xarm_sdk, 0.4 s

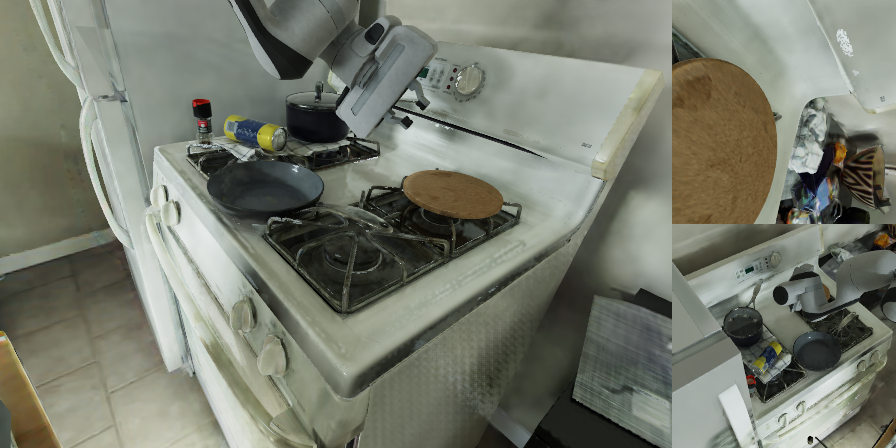R 713 47 177, 36 -77 -53, 22 -48 85, 30. Camera 222 -355 323, 54 66 -53, 79 -61 6
arm.set_servo_cartesian([712.9, 47.2, 177.3, 122.0, -0.4, 24.9])
arm.set_gripper_position(325)

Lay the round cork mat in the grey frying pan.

arm.set_servo_cartesian([716.7, 58.5, 133.3, 136.4, 0.1, 24.4])
arm.set_gripper_position(850)
